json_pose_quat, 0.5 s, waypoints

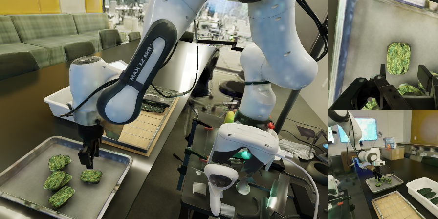R 468 370 97, 2 2 -100, -37 93 1, 52. Camera 123 716 586, 28 -82 -50, -92 -38 12
{"arm": {"position": [0.468, 0.370, 0.097], "rotation": [0.011, -0.186, 0.982, 0.009], "gripper": 0.052}}

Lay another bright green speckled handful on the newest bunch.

{"arm": {"position": [0.472, 0.375, 0.088], "rotation": [0.008, -0.182, 0.983, -0.010]}}
